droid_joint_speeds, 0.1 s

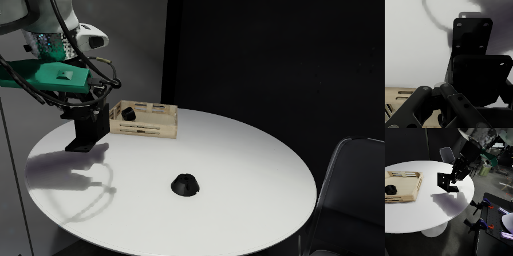R joints 25 -23 -18 -155 12 154 -38, 467 86 137, 34 24 -91, -59 81 0, 56. Camera 194 -374 319, 82 44 -36, 51 -85 12

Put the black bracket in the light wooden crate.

[0.13, 0.43, -0.09, 0.43, 0.18, -0.01, -0.13, 0.81]
